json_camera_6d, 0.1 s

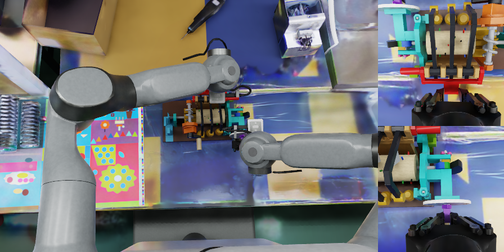R 180 55 1117, 0 -2 100, 100 -4 0, 12. L 68 -129 1094, -1 4 100, -100 4 -1, 30. Camera 1135, 0 -26 -96
{"right": {"position": [0.180, 0.055, 1.117], "rotation": [-0.039, -0.999, -0.017, 0.999, -0.039, 0.001], "gripper": 0.012}, "left": {"position": [0.068, -0.129, 1.094], "rotation": [0.038, 0.999, -0.035, -0.999, 0.038, -0.012], "gripper": 0.030}}

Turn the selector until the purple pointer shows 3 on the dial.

{"right": {"position": [0.178, 0.054, 1.116], "rotation": [0.006, -1.000, -0.022, 0.988, 0.003, 0.152], "gripper": 0.000}, "left": {"position": [0.068, -0.129, 1.094], "rotation": [0.040, 0.999, -0.037, -0.999, 0.040, -0.010], "gripper": 0.000}}
